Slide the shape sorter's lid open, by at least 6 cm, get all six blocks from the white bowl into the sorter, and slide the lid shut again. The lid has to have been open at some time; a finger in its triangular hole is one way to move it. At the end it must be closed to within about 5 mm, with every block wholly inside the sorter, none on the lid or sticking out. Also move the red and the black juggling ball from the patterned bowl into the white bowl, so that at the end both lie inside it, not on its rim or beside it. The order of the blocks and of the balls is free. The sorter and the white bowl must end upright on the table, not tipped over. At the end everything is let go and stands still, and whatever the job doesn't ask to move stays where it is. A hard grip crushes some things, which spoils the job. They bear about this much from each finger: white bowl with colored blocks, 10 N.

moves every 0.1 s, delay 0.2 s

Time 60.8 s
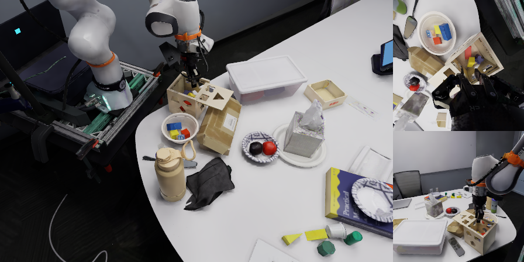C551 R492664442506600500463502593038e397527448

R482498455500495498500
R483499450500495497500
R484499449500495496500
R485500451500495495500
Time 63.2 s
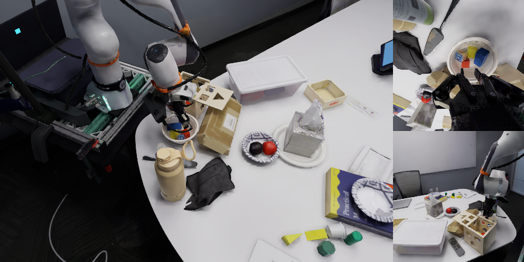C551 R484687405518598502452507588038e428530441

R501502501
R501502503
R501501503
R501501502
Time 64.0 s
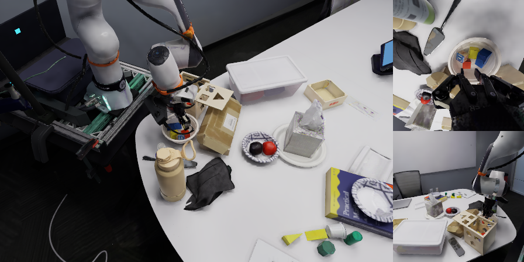C551 R485688405518598503451507587038e432530443

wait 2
R501507500
R503514500499501499500
R503519498
R503523495
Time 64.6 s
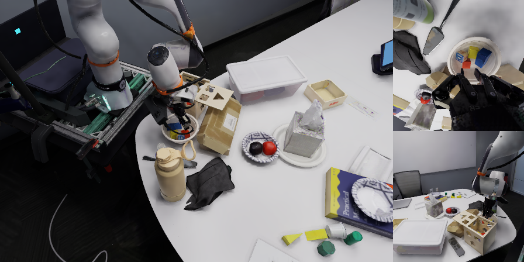C551 R485689406519598504452506588038e435532445

R502524492
R502523491
R501522491
R501521491
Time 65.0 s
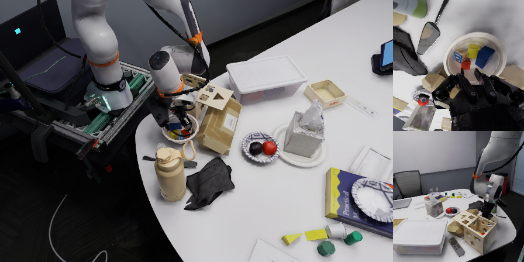C551 R487695407520598503452507587038e443535451

R500514492
R496511497
R493510501501499502462
R491508504501499502462
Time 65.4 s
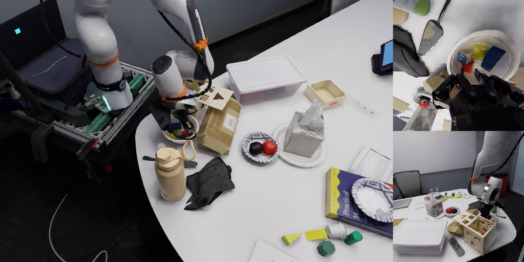C551 R489697404521598500452510587038e449539454

R491506502501500502463
R491506502501500502463
R491506502501500502463
R491506502
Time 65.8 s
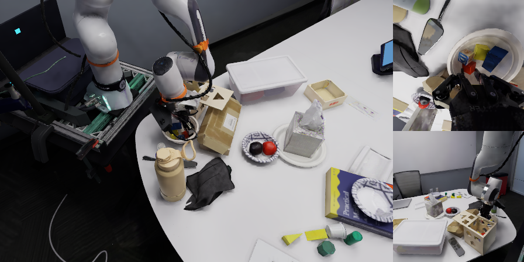C551 R489698404521598501452510587037e449539454

R491506502
R491506502
R491506502
R491495502
R491484502
R491469503
R491454504501501501465
R492440511502506501471
R495430521503511500480e355462443
R497418532504517500489e342470466
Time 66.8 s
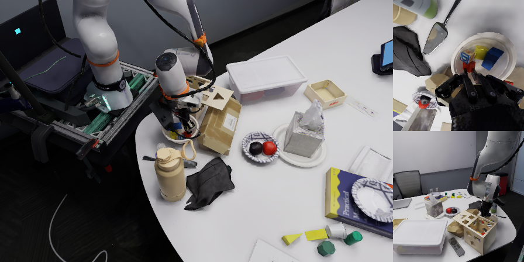C551 R488692403515599500450508586012e441535449

R499424527502517499500e358477479
R500429521499515497500e374483492
R497415522497520500500e367489515
R492427514495518500500e387494522
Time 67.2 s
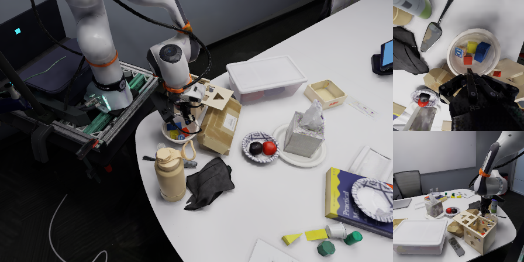C551 R489685408512599506454500589000e426529440

R489426515495519502500e394500533
R488429517495520503500
R490446527497519503500
R493462534497518504500
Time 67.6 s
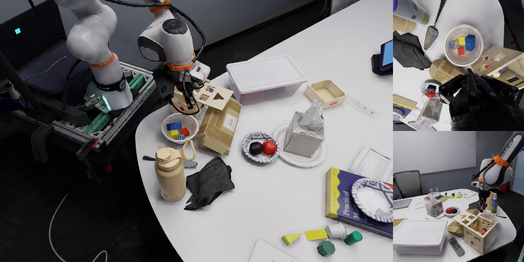C551 R491665415510599505470499595000e401527442

R495481539497516504500
R496494541497516505500
R497501542498515505500
R497503534499512504500
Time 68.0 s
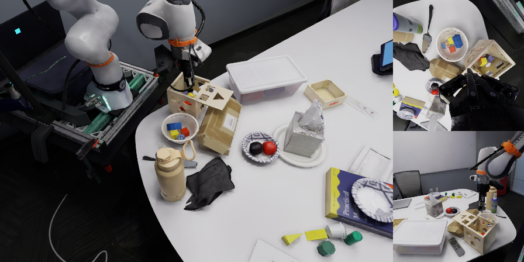C551 R491657426507600502485499599000e390528448

R498503530499511503500
R498504526500510503500
R498504524500510503500
R499504521500508503500
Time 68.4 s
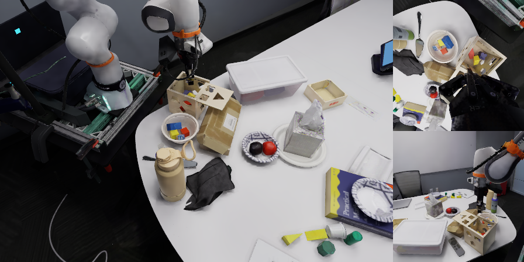C551 R491658436504600501495499600000e390528450

R499503518499507503500
R500501513499506502500
R500500512499505502500
R501499511499505502500
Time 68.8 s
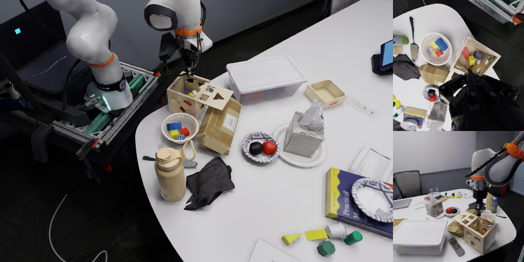C551 R491659442502600501500499600000e392528450

R500499511499505502500
R500500512499505502500
R500500511499505502500
R500499508499504501500
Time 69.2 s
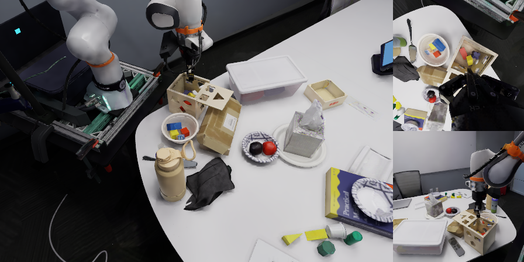C551 R491660444501600501503499600000e393528450

R500499505499503501500
R499498503
R499498502
R499498502
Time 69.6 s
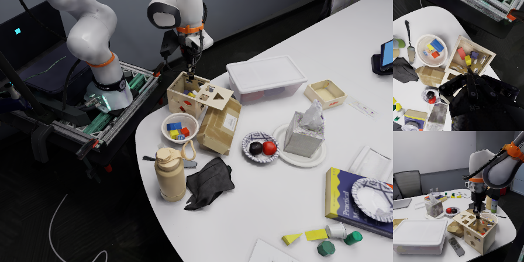C551 R492660446501600501505499600000e394528451

R499498502
R499498502
R499498501
hold
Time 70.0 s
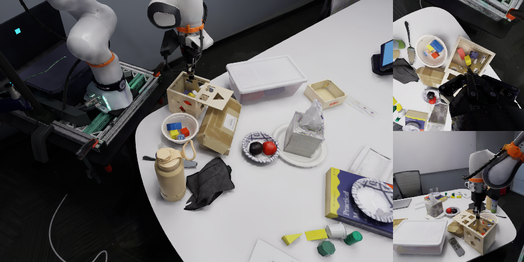C551 R491660446500600501506499600000e394528451

R499499498
R499499498
R499499498
R499499498
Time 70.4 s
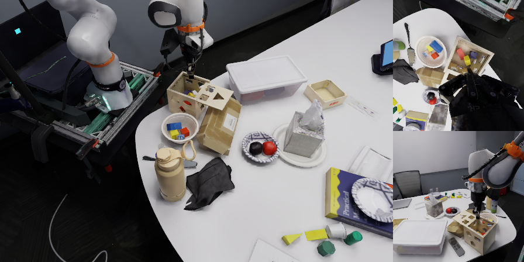C551 R491660447500600500507500600000e394528451

R499499498
R500499498
R500499498
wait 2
R499497494501499499538
R497496489501498498538
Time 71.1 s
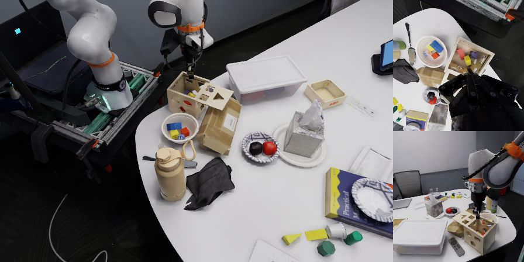C551 R491659446500600500506500600000e393528451

R494494475503494496535
R491493462504490494525
R490495463504490494515
R488495459503489493506
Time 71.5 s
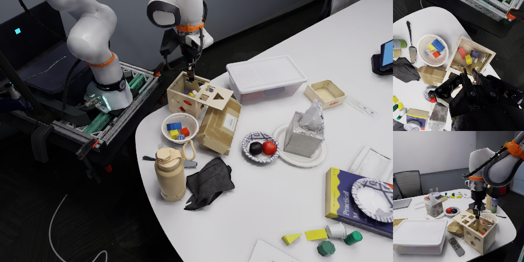C551 R492658443501600501504499600027e392528450

R487496458503488491500
R487496455503487490500
R486498452503486489500
R486500451503486488500
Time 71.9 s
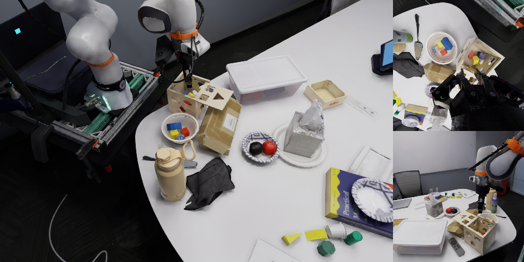C551 R489655430507600506493494600038e385529448

R487502455502487488500
R488512458501486486500
R490521461501485485500
R492534469501485485500
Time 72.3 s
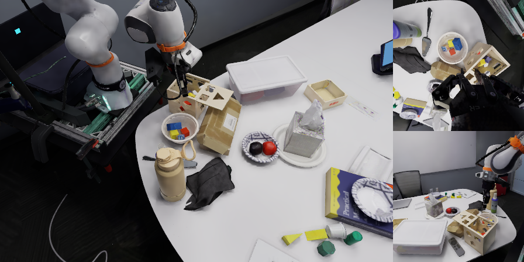C551 R485655417515598512480491598038e380531445

R495544477500485486500
R499547485500487488500
R500552487499488490500
R500552485498489491500
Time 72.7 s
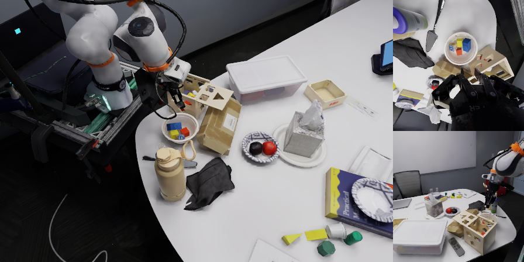C551 R483663410527595518464493593038e382531436

R499550482497490492500
R497539480495493494500
R499532479494496496500
R502526479494498496500
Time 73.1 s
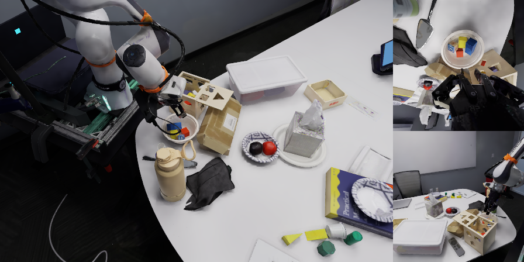C551 R483675410532591525454493588038e390532423

R502523480494499496500
R502519481495499497500
R503515482495500496500
R503510482495501496500
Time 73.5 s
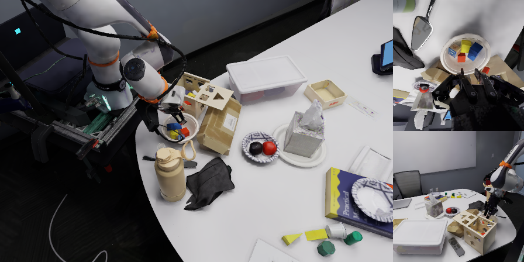C551 R483684410533591526449494586038e398535411

R504509483495501496500e509507485
R504508483495502497500e510507487
R504509483495502498500
R504509482494502498500
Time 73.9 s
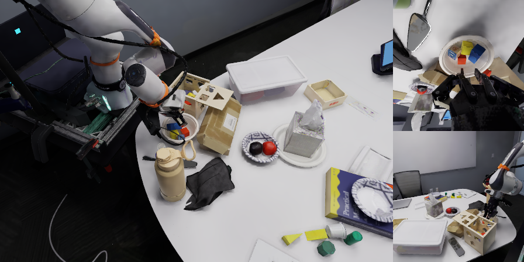C551 R484687410534590527448494585038e401537407

R503507481494502498500
R502504480494503498500
R501502480494503498500
R500501479494503498500
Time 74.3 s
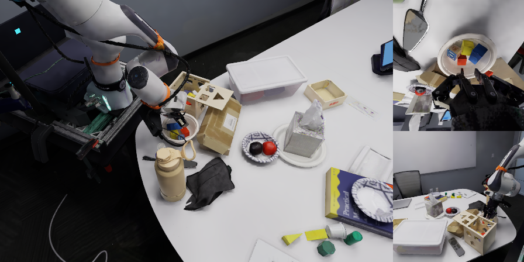C551 R484689411534590527447494585038e403538404

R500501479494503498500
R500501479494503498500
R500501482495502498500
R501500488496501498500
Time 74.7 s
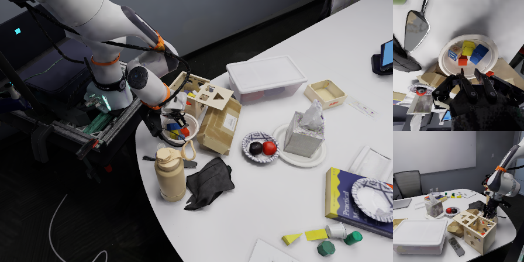C551 R484689409535590525449496586038e403539404

R501500494
R501500498
hold
hold
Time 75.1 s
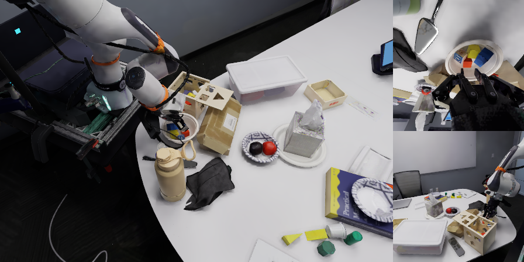C551 R485689406537591522450500586038e403539403

hold
hold
R501506501
R504512502
R506517504
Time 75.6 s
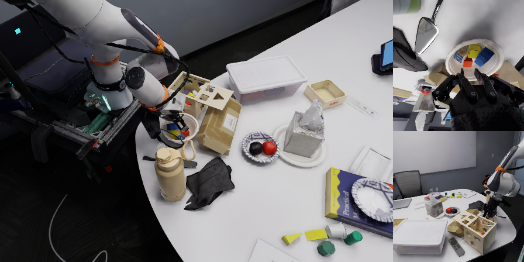C551 R485690406537591521450500586038e404540402

R509518505
R509512503
R509510502
R509509500
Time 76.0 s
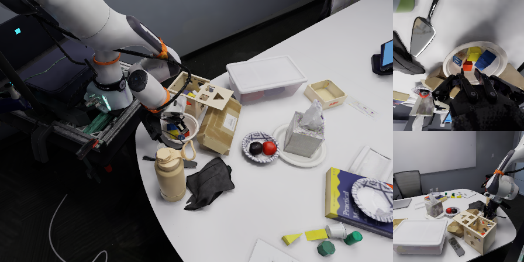C551 R485694407536591521449500586038e407543398

R508509499
R506508502
R504510506
R505509504
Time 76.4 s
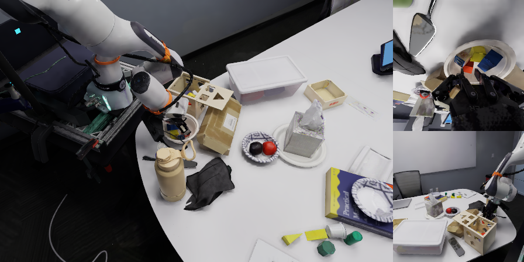C551 R487697406536591520450501586038e410546394

R508508501
R508506499
R508504498
R507501497
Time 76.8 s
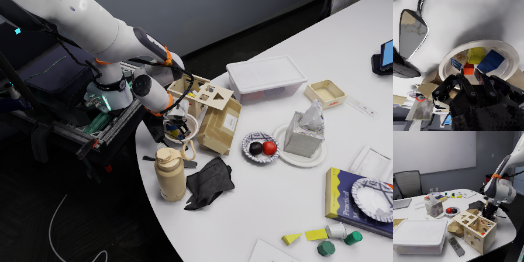C551 R487700409536591522449499586038e412549391

R506500496
R505499495
R505498495
R504498496
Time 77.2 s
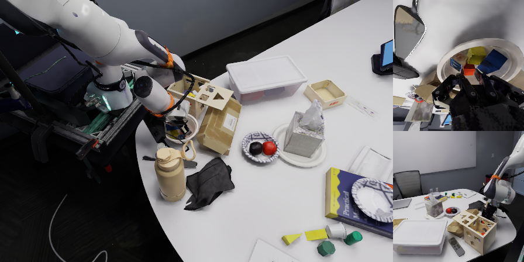C551 R488701409536591522449499586038e413550389

R503499498
hold
hold
hold
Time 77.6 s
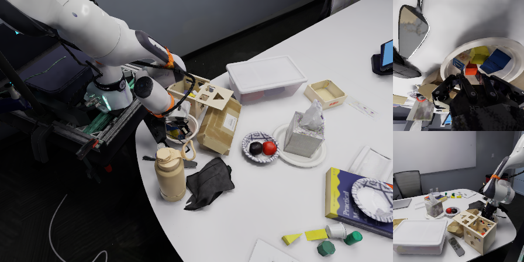C551 R489700408536591522450500586038e413551389

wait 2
R500499500500499500462
R500499500500499500462
R500499500500499500466
R500499500500499500470
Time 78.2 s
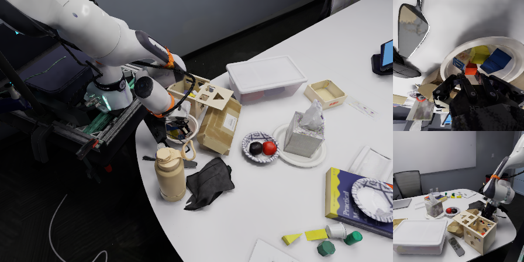C551 R489700408537591522449500586030e413551389

R500499500500500500470
R500499500500500500470
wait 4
R500490500
R500481500
R498468500
R493459500
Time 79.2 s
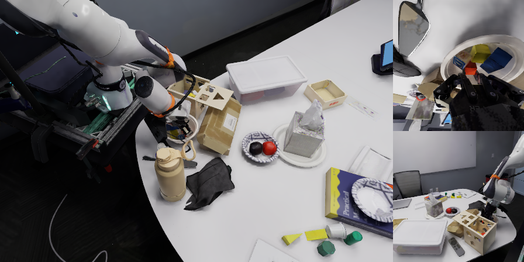C551 R491699408538590522448501586030e411549391

R487454503500503506490
R481455506500505510490
R477456514499510517490
R475456520499515522490e483456617
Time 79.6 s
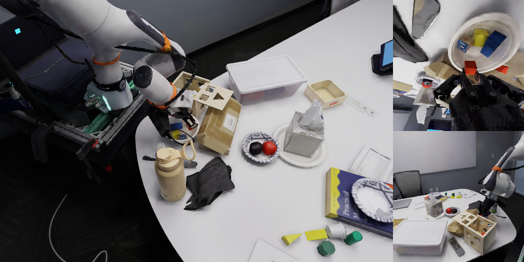C551 R495683408542588522450502586030e404540403

R475453526499519525490e471468615
R475448530499523527490e459479610
R475448532498525528490e453488601
R474448532497526528490e450495592
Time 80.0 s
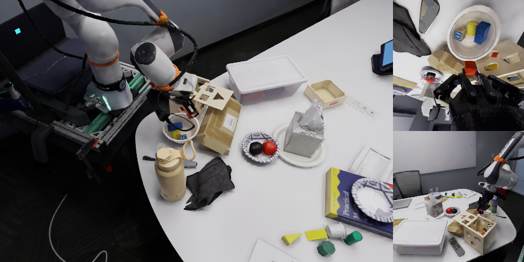C551 R496672412538591520455499589030e399531421

R474458538495528527490e457499581
R475469543493529526490e466501569
R476481533493523521490e476502552
R479495534493521518490e490502537
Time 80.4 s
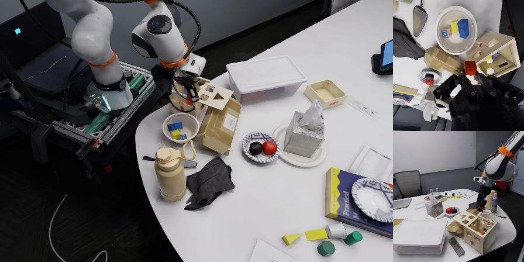C551 R496659423523596515472492596030e392528439

R482506531494518516490
R484511529496516514490
R486511520497512512490
R488511515497510511490
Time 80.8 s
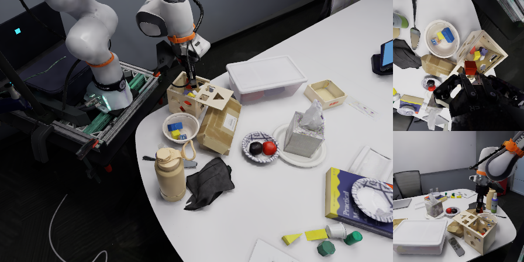C551 R494657435513599507490495599030e388529449

R489512512497509510490
R490512512497509510490
R490512510497508510490
R490511508497507509490
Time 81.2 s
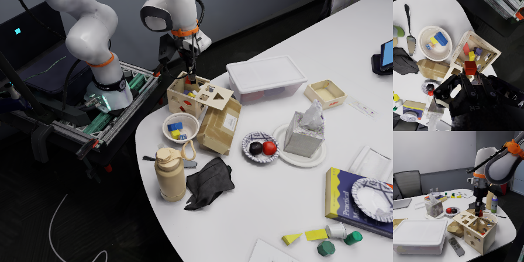C551 R494657441510599504496496600030e389528451

R489510504498506508490
R489510503498505508490
R489509504498505508490
R489509505497505508490
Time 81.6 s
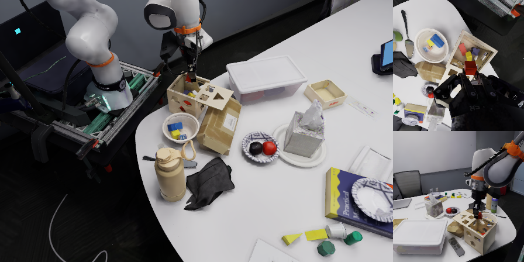C551 R494658444507600503502497600030e392528452

R489509505497505508490
R489509502498504508490
R488508499498503507490
R488508497498503507490
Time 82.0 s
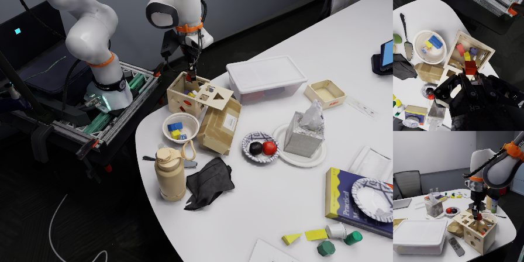C551 R494659447506600502504498600030e393528452

R488508497498503506490
R488507497498503506490
R488507496498502506490
R490506497498502505490
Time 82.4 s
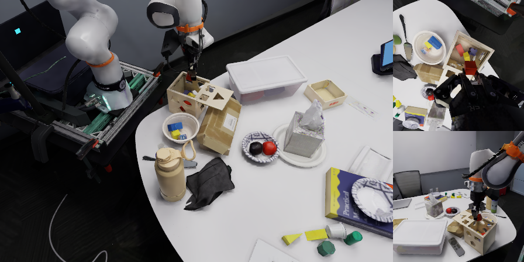C551 R494659447504600502505498600030e394528453

R494504497499501504490
R497502498
R500501498
hold
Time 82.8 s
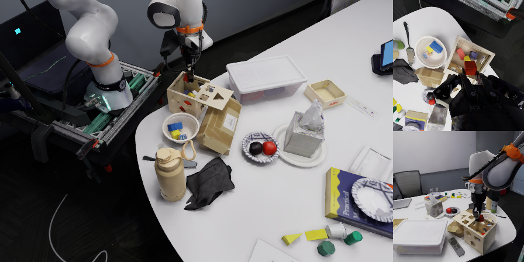C551 R491661447500600500506500600030e394528452

hold
hold
hold
hold
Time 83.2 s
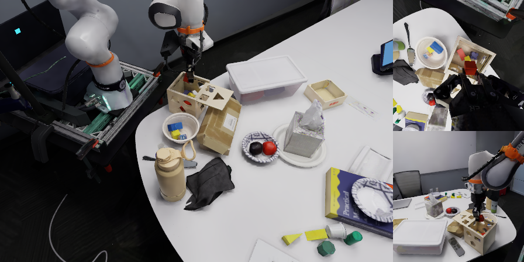C551 R491661446499600500507500600030e396527452

R498502500499497501490
R496504499499495502490
R493509499499489506490
R491513498498485509490
R490517498499481511490
R490519499499479512490
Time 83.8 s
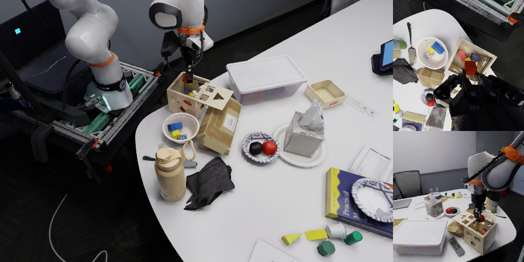C551 R489663446495600498499502600030e398527452

R491521499500479513490
R492521499501478513490
R494528500501483511490
R496534500502487508490
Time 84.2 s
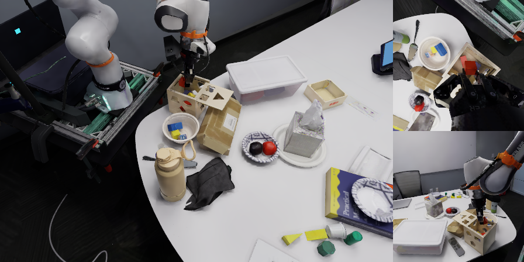C551 R485668445483598493479503598030e406527451

R498539501502492505490
R502542501502495502490
R504541502502496500490
R505539502
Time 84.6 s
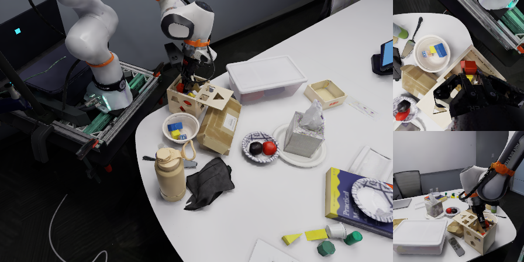C551 R483675444477597491470501595030e415527449

R505527503
R505517503
R506508502
R506503502500501497490
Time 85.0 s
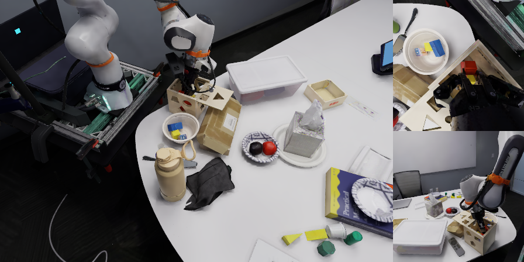C551 R483685444475596492467499595030e426529447

R505500501500501497514
R504500501500501497507
R502498501501500497507
R502497501
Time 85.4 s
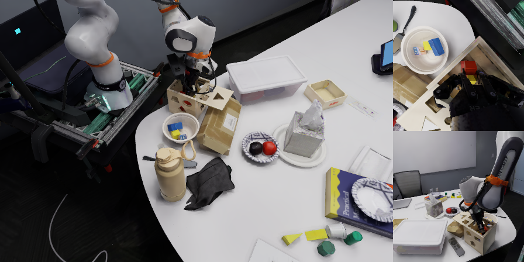C551 R484686444475597492468500595037e428529447

R501486501
R501475501
R500462501499506497507
R498452502499513496507
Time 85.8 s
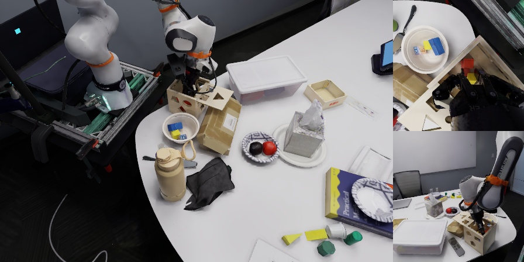C551 R485685444476597492468500595037e426529447

R496448502498519494505
R495448502497523493500
R492456495497525493500
R489465489498527493500
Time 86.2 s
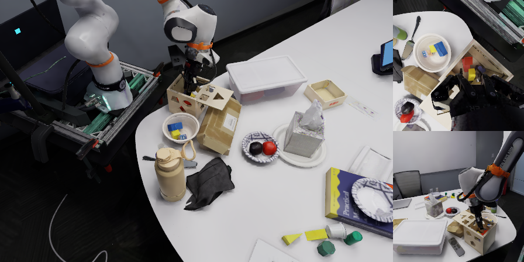C551 R487672443479597492482504598044e415527449

R487478478499528493500
R486487470499528493500
R486494464500528494500
R488498462500528493500
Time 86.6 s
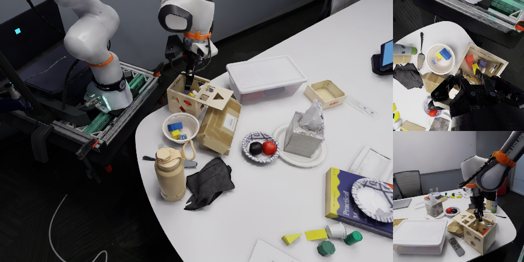C551 R487664436483598492509509599044e404527452

R490500461500528492500
R493501461500527492500
R493504462500527492500
R495507463500527492500
